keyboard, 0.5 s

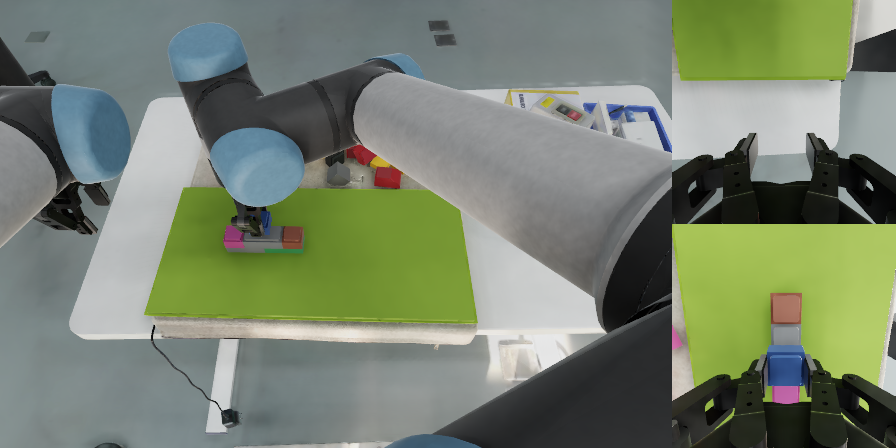R -138 540 388, 0 100 0, -3 0 -100, 29. L -366 486 366, 0 100 0, -4 0 -100, 44. Camera 625, -3 82 57, 100 3 0

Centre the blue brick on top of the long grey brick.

R> d1 f11 s1 j1 x29 L> f1 x1
